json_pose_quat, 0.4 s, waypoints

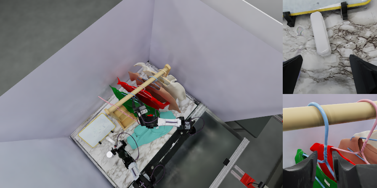R 488 -84 502, 86 -41 32, -42 -91 -3, 30. L 394 296 66, 91 -1 -41, -9 -98 -17, 90. Camera 286 58 1478, 19 -20 -96, -73 -68 0
{"right": {"position": [0.488, -0.084, 0.502], "rotation": [0.166, 0.568, -0.137, 0.794], "gripper": 0.030}, "left": {"position": [0.394, 0.296, 0.066], "rotation": [0.046, -0.836, 0.083, -0.540], "gripper": 0.090}}

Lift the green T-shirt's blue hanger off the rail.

{"right": {"position": [0.494, -0.087, 0.499], "rotation": [0.159, 0.562, -0.144, 0.799], "gripper": 0.029}}
